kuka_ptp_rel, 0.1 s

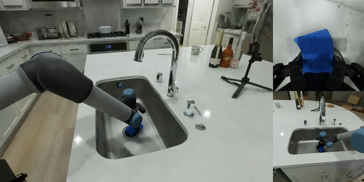R joints -192 -15 63 -144 -90 10, 805 -35 -232, 9 -3 -100, -38 -92 -1, 60. Camera 201 -511 487, 70 52 -49, 59 -81 -2

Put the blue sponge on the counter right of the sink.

PTP_REL {A1 -0.10, A2 -2.49, A3 2.02, A4 0.48, A5 0.01, A6 -0.10}
GRIP(20.3)
